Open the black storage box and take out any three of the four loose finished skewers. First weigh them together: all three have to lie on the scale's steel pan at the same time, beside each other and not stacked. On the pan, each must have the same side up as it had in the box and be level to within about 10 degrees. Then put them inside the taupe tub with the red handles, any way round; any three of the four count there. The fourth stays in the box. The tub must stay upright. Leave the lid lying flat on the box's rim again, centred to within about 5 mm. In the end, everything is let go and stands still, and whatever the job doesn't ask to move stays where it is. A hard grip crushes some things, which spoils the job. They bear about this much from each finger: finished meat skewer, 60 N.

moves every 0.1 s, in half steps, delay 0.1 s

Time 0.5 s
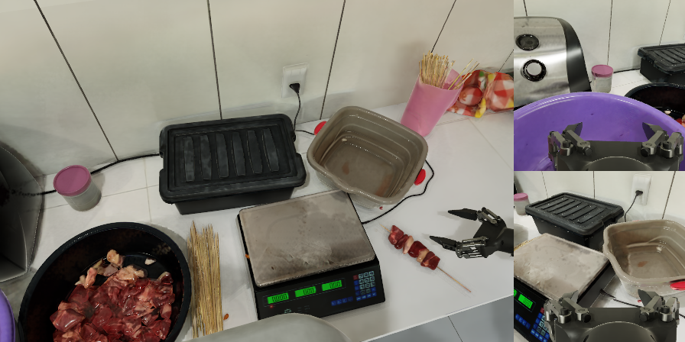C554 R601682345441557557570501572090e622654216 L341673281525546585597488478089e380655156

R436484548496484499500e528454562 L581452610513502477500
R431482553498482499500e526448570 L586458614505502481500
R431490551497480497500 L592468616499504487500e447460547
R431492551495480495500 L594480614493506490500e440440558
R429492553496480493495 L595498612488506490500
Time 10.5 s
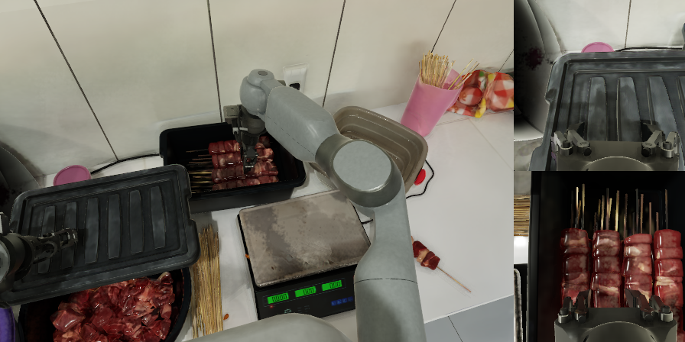C554 R488716409484599504485493599053e547623331 L387684338486581557597499525083e353619218

R502504499
R502504499
R502504499
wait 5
R499508502
R499518504
R498528501
R496532499
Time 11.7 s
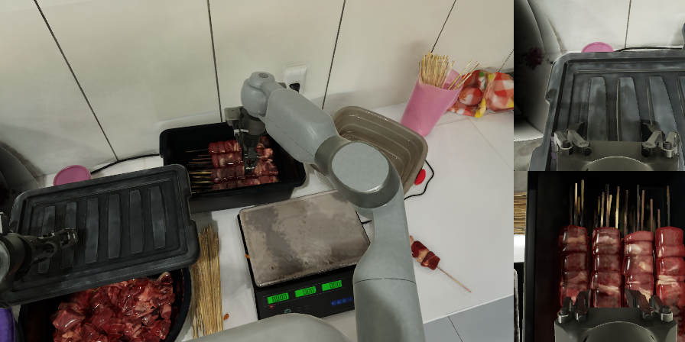C554 R488718410484599504485493599053e547624331 L387684338486581557597499525083e353619218

R496528499
R496524499
R496512501
R496504499
R496500499498500499475
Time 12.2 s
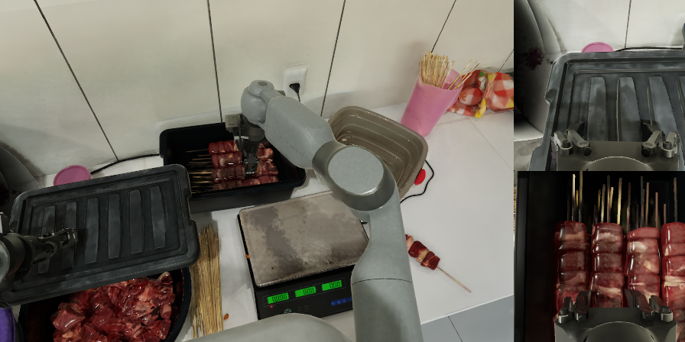C554 R488724410484599505485493599053e546627331 L387684338486581557597499525083e353619218

R496500499498500499475
R496500499500500500483
R496500499499500502487
R496500499499500502487
R496500499500500500487
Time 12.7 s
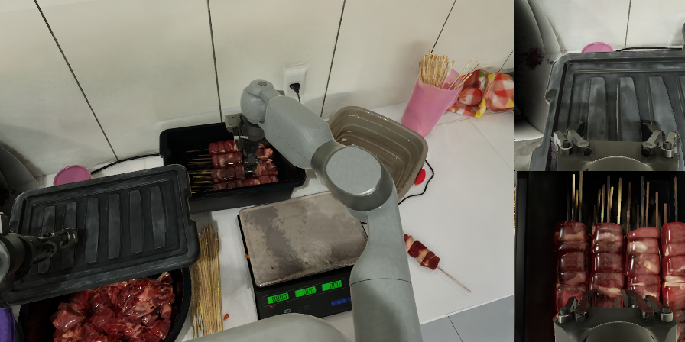C554 R488724410484599504485494599042e545627331 L387684338486581557597499525083e353619218

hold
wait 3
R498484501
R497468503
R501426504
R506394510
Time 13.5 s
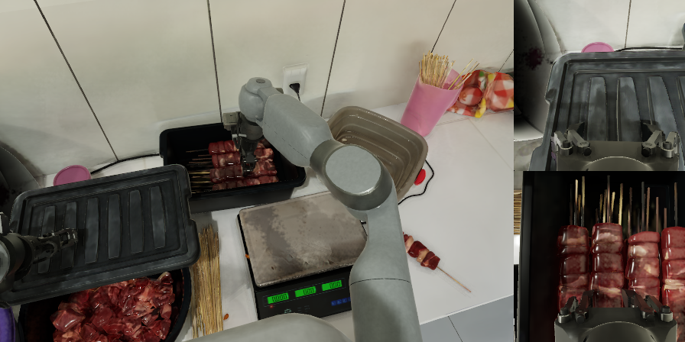C554 R487720409485599503484495599042e546625331 L387684338486581557597499525083e353619218

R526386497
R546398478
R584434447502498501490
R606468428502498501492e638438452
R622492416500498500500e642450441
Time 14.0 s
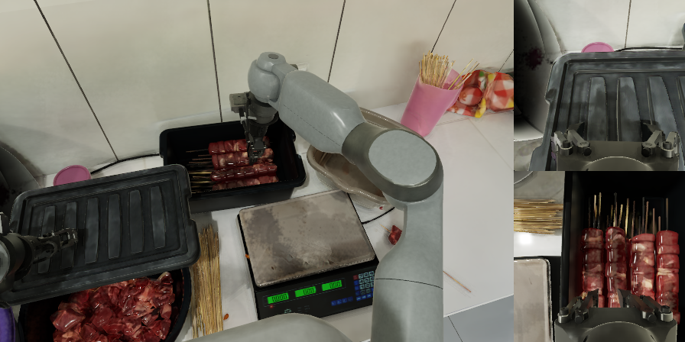C554 R495700401484599504482493598030e559611327 L387684338486581557597499525083e353619218

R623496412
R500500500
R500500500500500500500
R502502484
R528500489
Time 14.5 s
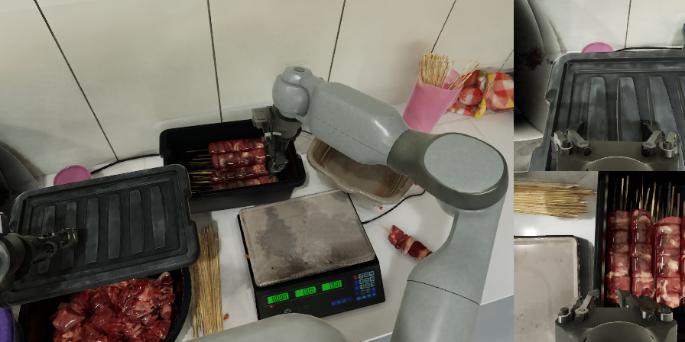C554 R507700390484599503480494598029e575605320 L387684338486581557597499525083e353619218

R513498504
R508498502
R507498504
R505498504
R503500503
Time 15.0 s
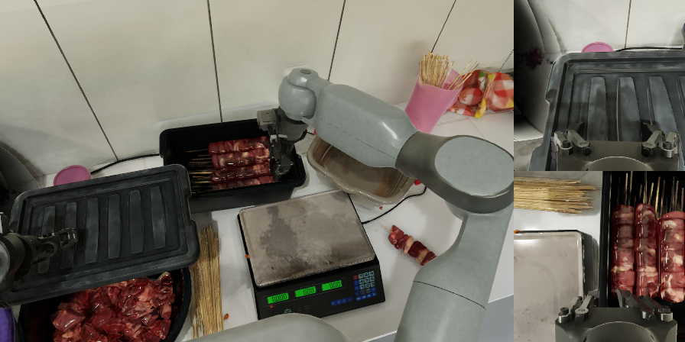C554 R509700389484599503480494598029e578605319 L387684338486581557597499525083e353619218

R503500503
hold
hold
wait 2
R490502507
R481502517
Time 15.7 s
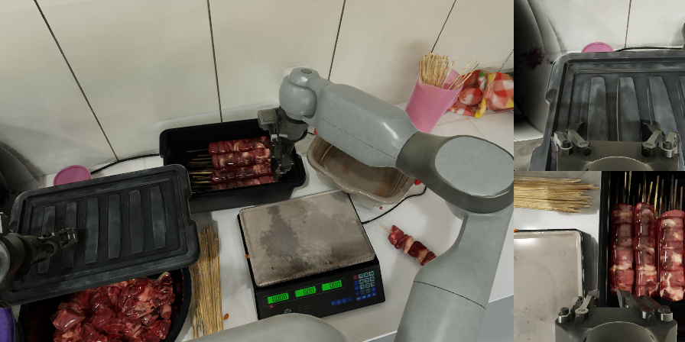C554 R509700390484599503481494598029e576605319 L387684338486581557597499525083e353619218

R450506536
R427508552
R412518562e378518540
R406526567e362532538
R429550551501502498517
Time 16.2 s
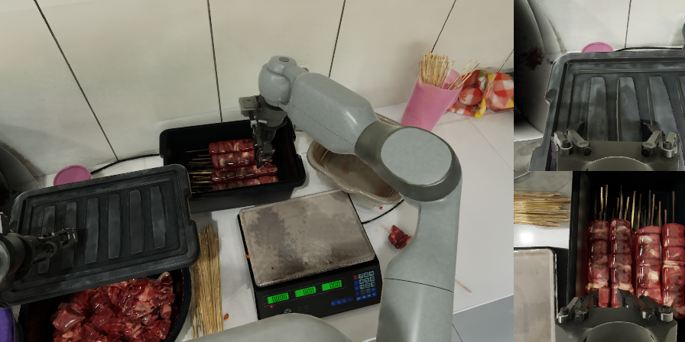C554 R496701403483599504481493598029e560609326 L387684338486581557597499525083e353619218

R448572531500506500517
R472566511498504499519
R485548500498504499510
R490522497499502502505
R495510496
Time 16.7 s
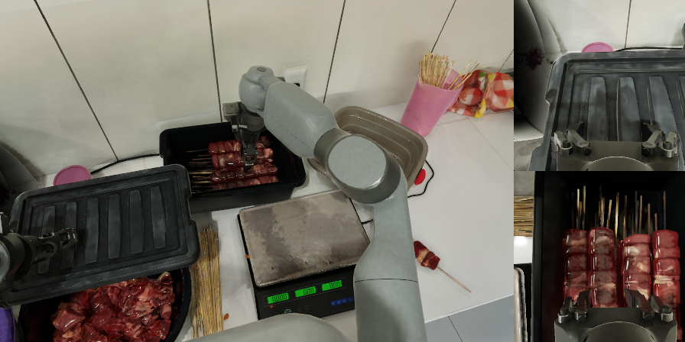C554 R488713409485599505485493599052e545617330 L387684338486581557597499525083e353619218

R495502496
R495502496
R495502496
R495502496
R497502497
R497502497
hold
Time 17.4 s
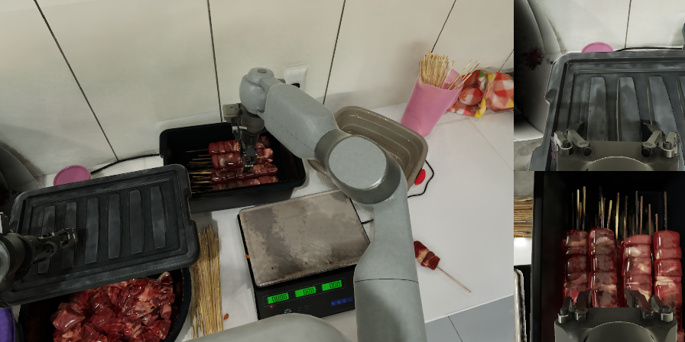C554 R488714409484599504485493599052e546618330 L387684338486581557597499525083e353619218

hold
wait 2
R500514500
R500530500
R501530498
R500522500
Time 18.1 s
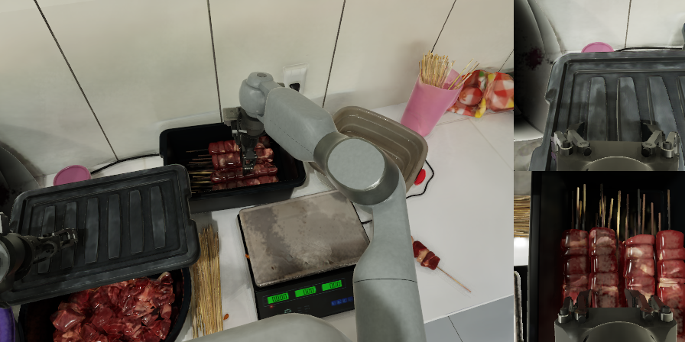C554 R487718408484599504485493599052e545620330 L387684338486581557597499525083e353619218

R498512506
R497508510
R498506508
R499506504
R499508502
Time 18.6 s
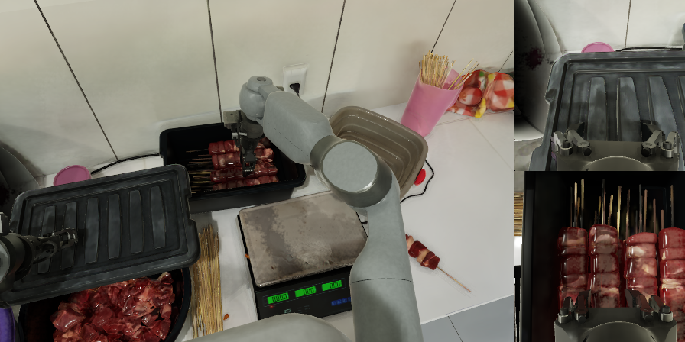C554 R487721409484599504485494599052e544622331 L387684338486581557597499525083e353619218

R499512504
R501508502
hold
hold
hold
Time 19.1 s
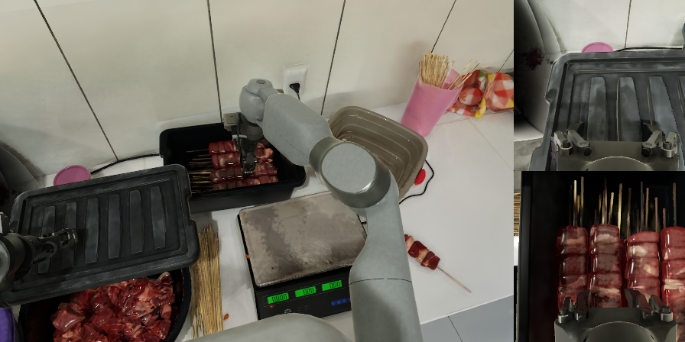C554 R487722409484599504485494599052e544623331 L387684338486581557597499525083e353619218

hold
hold
R499506502
R499512502
R500510500500500500476
R498504499500500500476
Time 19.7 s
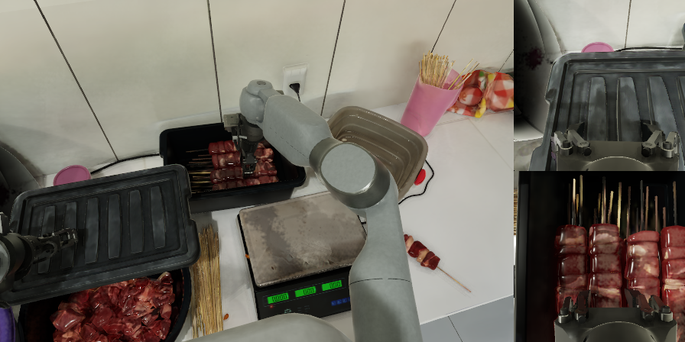C554 R487723409484599504485493599049e544624331 L387684338486581557597499525083e353619218

R498500501500500500483
R498500501500500500486
R498502499500500500486
R499502498498500499486
hold
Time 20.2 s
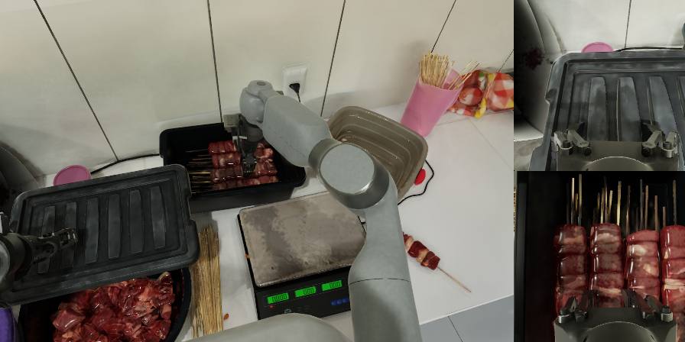C554 R487724410484599504485493599043e543624331 L387684338486581557597499525083e353619218

hold
hold
hold
R499484502
R499468502
R500426506
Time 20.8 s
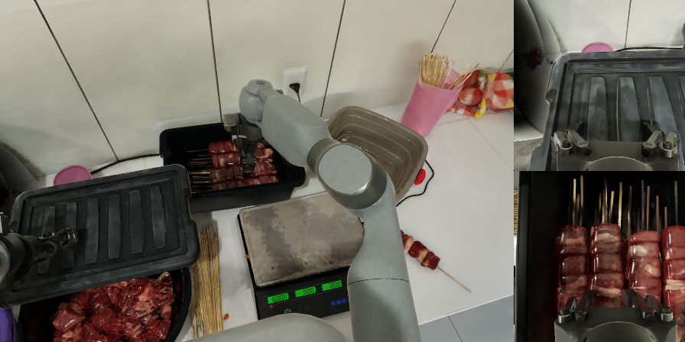C554 R487723409484599503485495599043e543623331 L387684338486581557597499525083e353619218

R502394509
R523386494
R544398477504498499490
R580436446
R602466427502498501490
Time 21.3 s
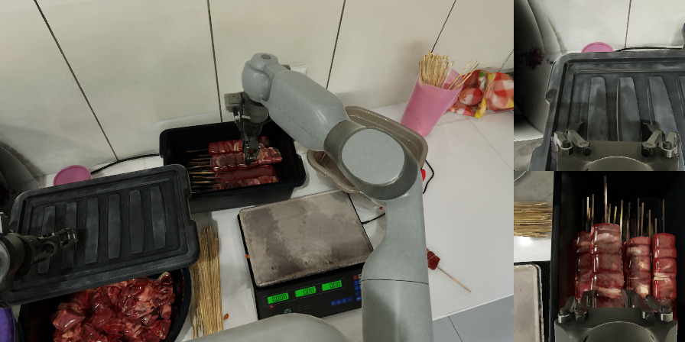C554 R491702405484599503483494598043e552610327 L387684338486581557597499525083e353619218

R616488413
R616492413499498502490e636462433
R613494411499496502490e625470425
R613494411
R597514424502498501490
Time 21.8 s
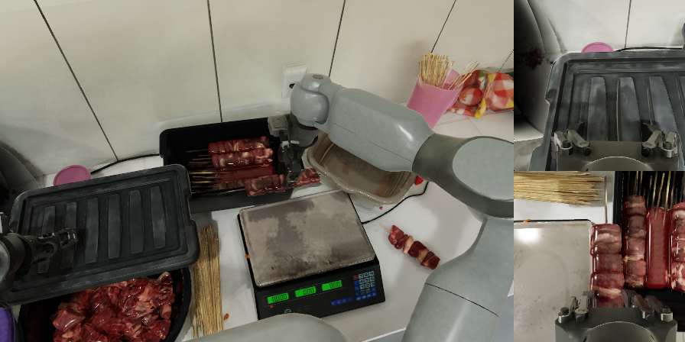C554 R518700382485599502480495598043e583601314 L387684338486581557597499525083e353619218

R583532434
R551552458
R524560482
R508550494
R505536495
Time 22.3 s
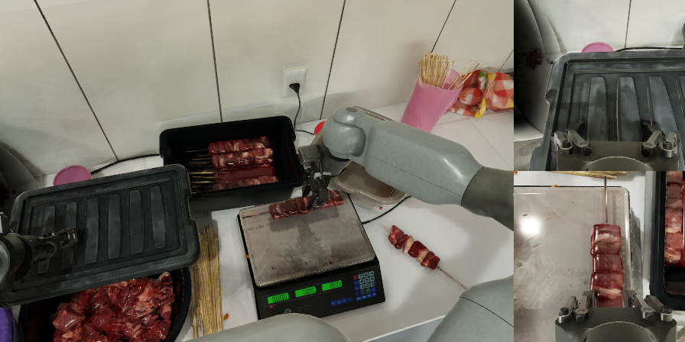C554 R531710372484599503479493598043e599605304 L387684338486581557597499525083e353619218

R502516501
R502506501
hold
hold
R502500501500500500515
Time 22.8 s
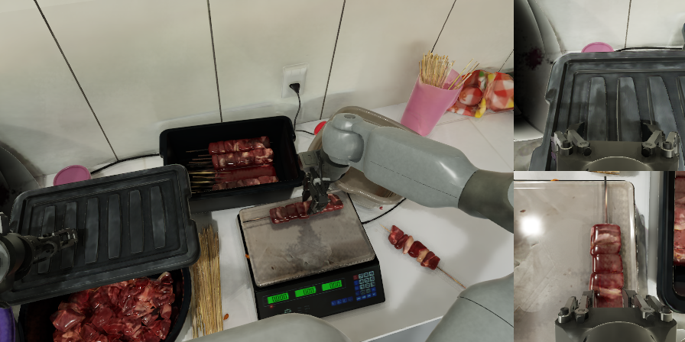C554 R532714371484599503479494598043e599606304 L387684338486581557597499525083e353619218

R502500501500500500515
R502500501500500500512
hold
hold
hold
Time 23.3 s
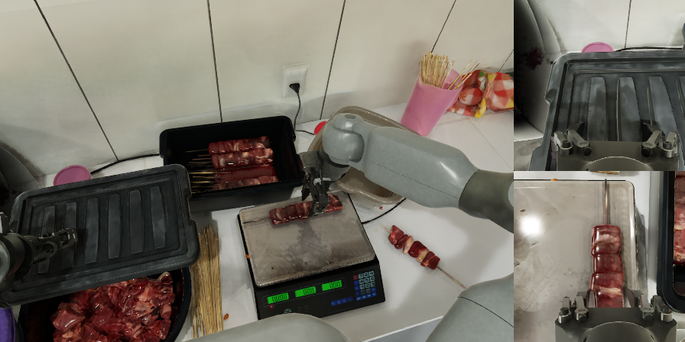C554 R532714371484599503479494598057e599606304 L387684338486581557597499525083e353619218

hold
R500486500
R500472500
R490444514
R480426526
R450438559
R429462580
